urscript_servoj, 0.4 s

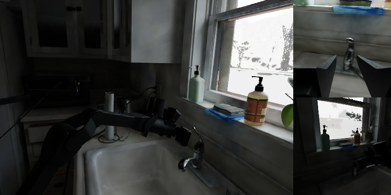R joints 8 129 109 -2 17 6, 653 40 191, 91 -17 -36, -18 -98 2, 43. Camera 81 -381 502, 63 74 -23, 76 -64 3
servoj([0.1397, 2.2592, 1.9019, -0.0366, 0.3033, 0.1045])
rq_move(129)

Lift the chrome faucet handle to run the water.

servoj([0.1452, 2.0156, 1.6843, -0.1331, 0.2177, 0.0955])
rq_move(0)
